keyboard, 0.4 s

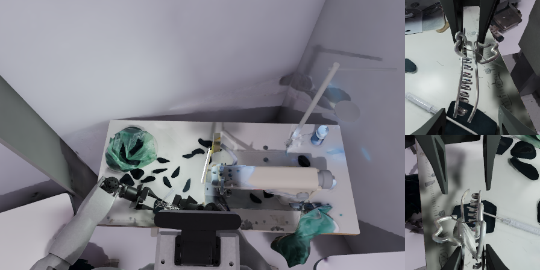R -135 1333 307, -80 55 23, 33 8 94, 22. L -219 1333 327, 80 55 -23, -27 -1 -96, 49. Camera 1409, -1 90 44, 100 1 0

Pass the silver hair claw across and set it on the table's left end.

R> x22 L> d11 s4
